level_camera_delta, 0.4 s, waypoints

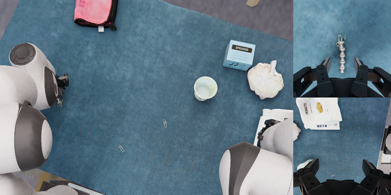R 287 944 87, -1 100 0, -29 0 -96, 85. L -321 1220 326, 0 100 -3, -96 0 -27, 48. Camera 1258, 0 97 24, 100 0 0

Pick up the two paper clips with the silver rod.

L499432497500499499503
